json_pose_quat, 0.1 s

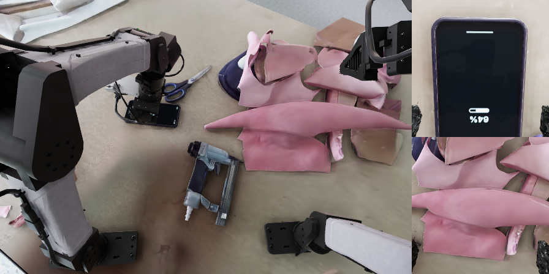R 281 -301 309, 46 1 -89, 3 -100 0, 94. L 376 151 41, 7 30 -95, 99 -16 3, 94. Camera 54 2 566, 38 -4 -92, -5 -100 2
{"right": {"position": [0.281, -0.301, 0.309], "rotation": [0.002, -0.971, -0.015, -0.237], "gripper": 0.094}, "left": {"position": [0.376, 0.151, 0.041], "rotation": [0.091, -0.752, -0.640, -0.127], "gripper": 0.094}}

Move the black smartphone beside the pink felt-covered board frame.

{"left": {"position": [0.377, 0.153, 0.035], "rotation": [0.091, -0.750, -0.644, -0.122]}}
